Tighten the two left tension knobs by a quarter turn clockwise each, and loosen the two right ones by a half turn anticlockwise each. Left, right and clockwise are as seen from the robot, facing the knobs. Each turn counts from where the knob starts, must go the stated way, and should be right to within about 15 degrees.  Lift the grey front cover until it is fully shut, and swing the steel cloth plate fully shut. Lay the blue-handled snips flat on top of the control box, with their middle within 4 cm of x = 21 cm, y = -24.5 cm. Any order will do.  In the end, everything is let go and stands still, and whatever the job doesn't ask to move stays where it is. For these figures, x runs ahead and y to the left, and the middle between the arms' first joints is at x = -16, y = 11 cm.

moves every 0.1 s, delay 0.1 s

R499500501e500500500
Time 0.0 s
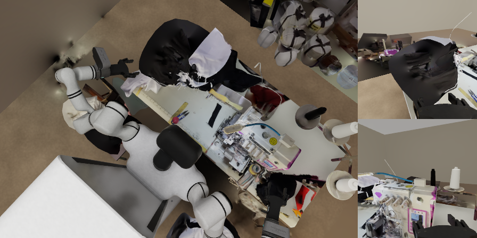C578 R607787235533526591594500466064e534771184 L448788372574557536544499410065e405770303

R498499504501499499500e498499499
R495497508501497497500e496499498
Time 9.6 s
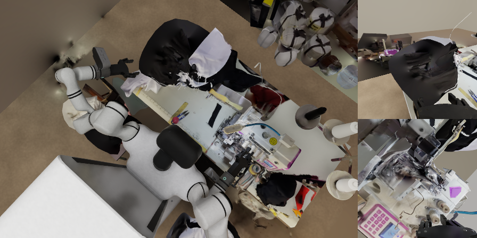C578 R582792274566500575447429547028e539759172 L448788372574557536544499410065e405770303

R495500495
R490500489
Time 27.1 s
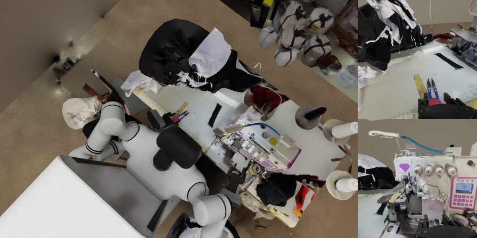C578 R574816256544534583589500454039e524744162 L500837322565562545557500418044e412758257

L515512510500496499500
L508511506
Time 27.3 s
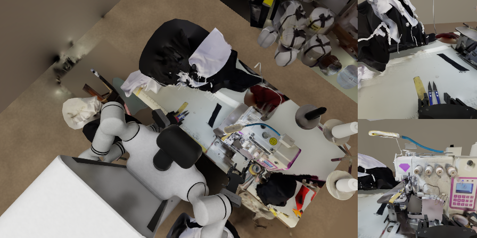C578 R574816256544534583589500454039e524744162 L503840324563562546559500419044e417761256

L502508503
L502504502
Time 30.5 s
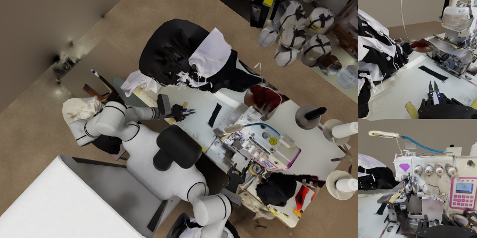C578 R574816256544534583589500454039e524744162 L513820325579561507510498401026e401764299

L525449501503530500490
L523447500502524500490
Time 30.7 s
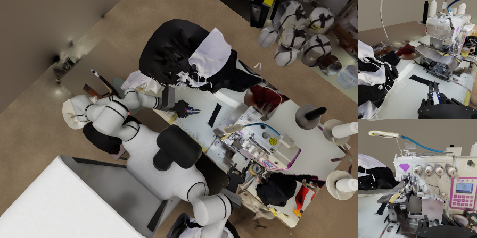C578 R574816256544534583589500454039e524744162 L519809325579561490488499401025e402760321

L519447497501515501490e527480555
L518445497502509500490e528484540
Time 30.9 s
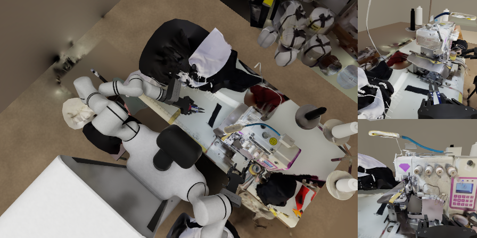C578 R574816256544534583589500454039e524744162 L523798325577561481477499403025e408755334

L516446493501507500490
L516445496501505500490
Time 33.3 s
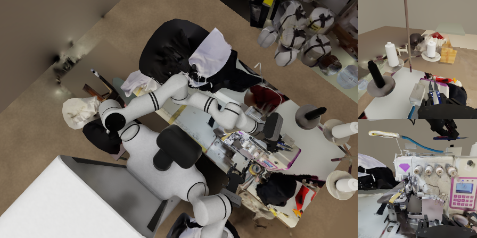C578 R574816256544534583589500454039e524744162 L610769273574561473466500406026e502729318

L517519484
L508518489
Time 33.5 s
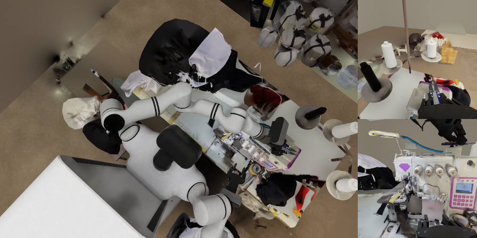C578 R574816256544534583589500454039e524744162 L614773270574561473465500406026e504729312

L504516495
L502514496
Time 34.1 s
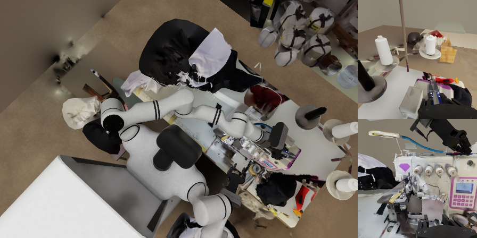C578 R574816256544534583589500454039e524744162 L616779268574561472465499406026e505730308

hold
L500501502
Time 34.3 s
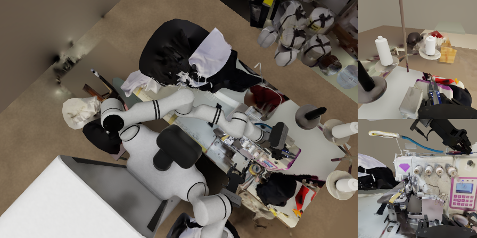C578 R574816256544534583589500454039e524744162 L616779268574561472465499406025e505729309

hold
L500501501501499500514
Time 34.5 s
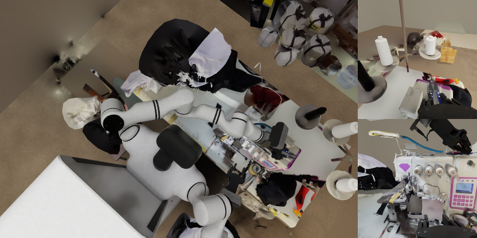C578 R574816256544534583589500454039e524744162 L616779269574561472465499406025e505729309

L500501500501500500508
L500500499500501500505
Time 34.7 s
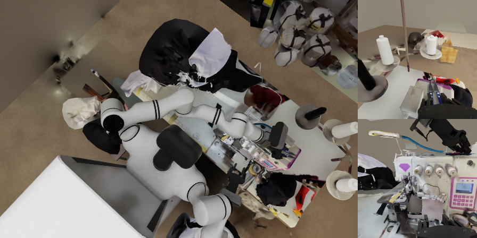C578 R574816256544534583589500454039e524744162 L616779269574562473465501406034e505729309

hold
hold
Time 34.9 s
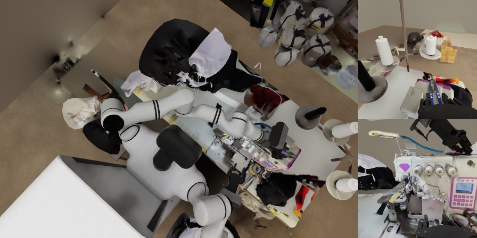C578 R574816256544534583589500454039e524744162 L616779269574561472465500406033e505729309

hold
L500494500
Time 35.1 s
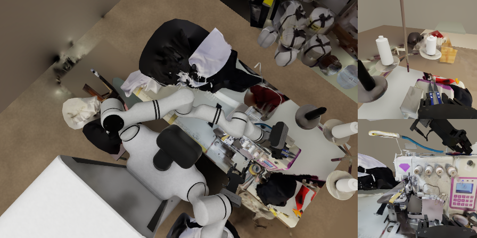C578 R574816256544534583589500454039e524744162 L616779269574561472465499406033e505729309

L499487499
L495473500
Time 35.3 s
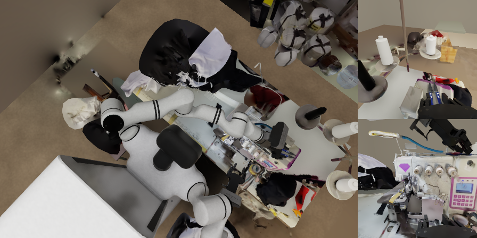C578 R574816256544534583589500454039e524744162 L615777269574562472465499406033e505728309

L490465502
L475465512501500499509
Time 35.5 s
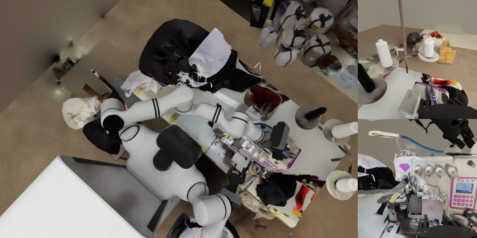C578 R574816256544534583589500454039e524744162 L613770267574561471465499406033e504725314

L461469519501499500509
L459473524502499500512
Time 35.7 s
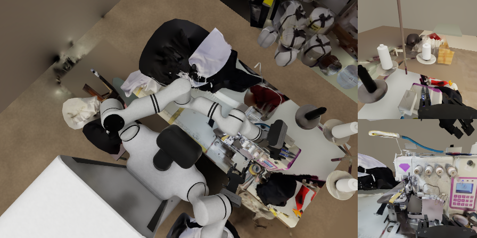C578 R574816256544534583589500454039e524744162 L604764269573562471465498407040e501723321

L462474524502499499508
L473483517501499500507
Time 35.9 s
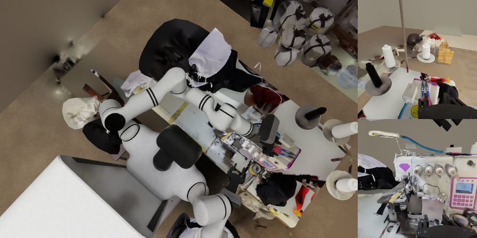C578 R574816256544534583589500454039e524744162 L596758273574562472465500406047e498721329

L484489512
L492494506
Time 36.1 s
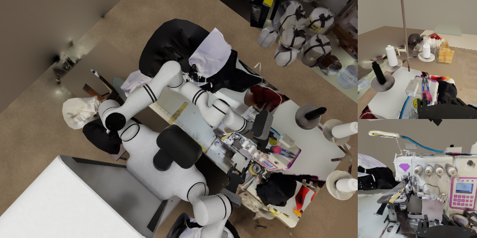C578 R574816256544534583589500454039e524744162 L593756276574562473466500406050e495720332

L498497502
hold
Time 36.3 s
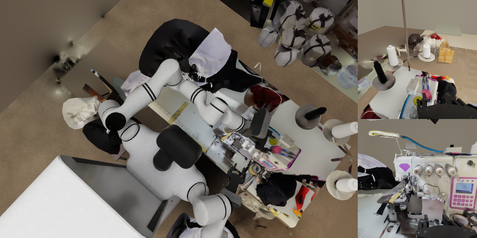C578 R574816256544534583589500454039e524744162 L592756276574562473466500406050e495719333

hold
hold
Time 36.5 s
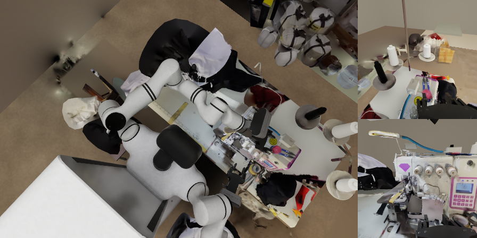C578 R574816256544534583589500454039e524744162 L592756276574562473466500406050e495719333

hold
hold
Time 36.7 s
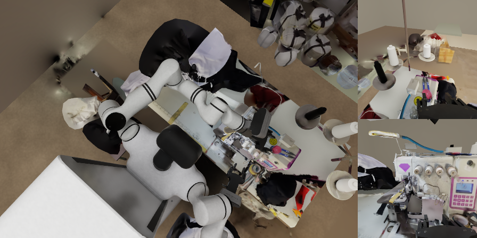C578 R574816256544534583589500454039e524744162 L592755276574562473466500406050e495719333

hold
hold
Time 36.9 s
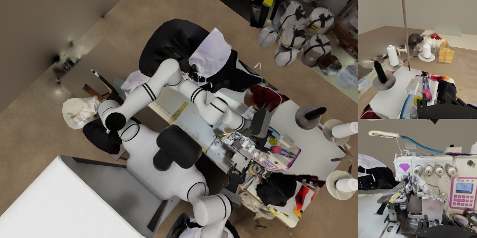C578 R574816256544534583589500454039e524744162 L592755276574562473466500406050e495719333

hold
hold
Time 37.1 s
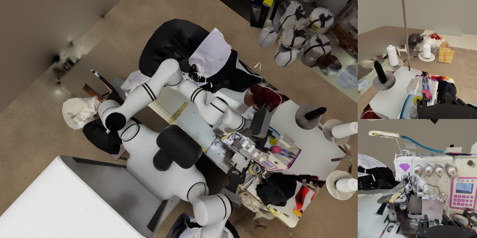C578 R574816256544534583589500454039e524744162 L592755276574562473466500406050e495719333

hold
hold
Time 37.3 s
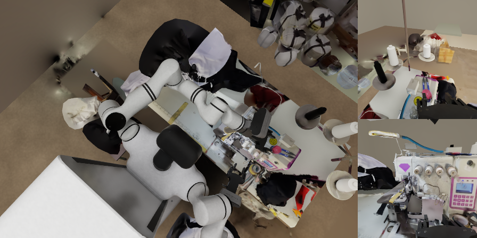C578 R574816256544534583589500454039e524744162 L592755276574562473466500406050e495719333

hold
hold
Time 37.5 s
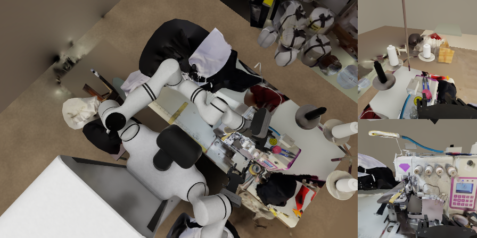C578 R574816256544534583589500454039e524744162 L592755276574562473466500406050e495719333

done
